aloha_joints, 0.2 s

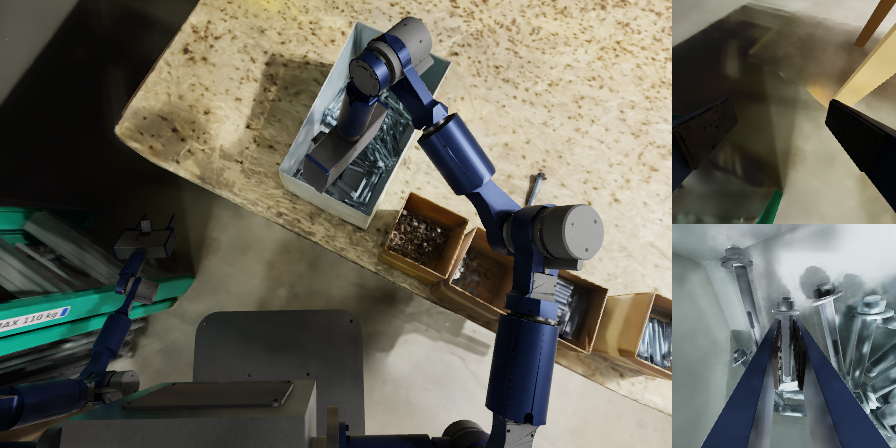R joints 7 78 20 -53 92 108 -5, 518 -178 18, -6 14 -99, 76 -64 -14, 9. L joints -88 -100 85 -56 35 5 -23, 575 393 -522, 76 2 -66, 1 -100 -2, 86. Torso joints 349. Base. Camera 259 -178 735, 22 0 -97, -2 -100 0
[-1.538, -1.741, 1.479, -0.981, 0.603, 0.094, -0.402, 1.00, 0.126, 1.357, 0.346, -0.932, 1.599, 1.886, -0.095, 0.10, 0.349, 0.000, 0.000, 0.000]

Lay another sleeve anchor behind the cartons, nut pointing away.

[-1.538, -1.741, 1.479, -0.981, 0.603, 0.094, -0.402, 1.00, 0.148, 1.360, 0.353, -0.904, 1.601, 1.907, -0.109, 0.00, 0.349, 0.000, 0.000, 0.000]
